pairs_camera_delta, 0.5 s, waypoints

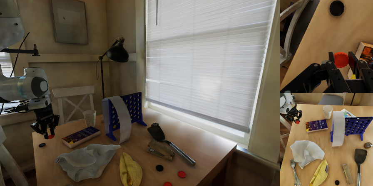R -472 219 730, 5 97 23, 39 -23 89, 31. Camera 461, -1 -97 -23

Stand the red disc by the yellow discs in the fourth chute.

position x=+204 y=-70 z=-44 rotation rx=+14.9 ry=+6.2 rz=+18.2 grip=-31
